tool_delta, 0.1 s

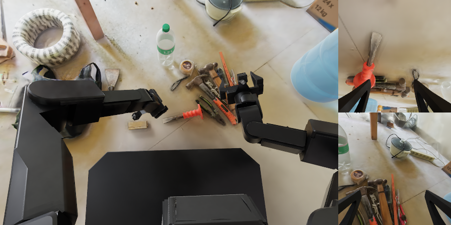R 272 658 296, -1 37 93, 94 -31 13, 99. L -15 840 238, 37 92 12, -55 11 83, 65. Camera 951, 3 97 24, 100 -3 0

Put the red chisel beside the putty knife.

R500500500500500500500 L483487506503499510501
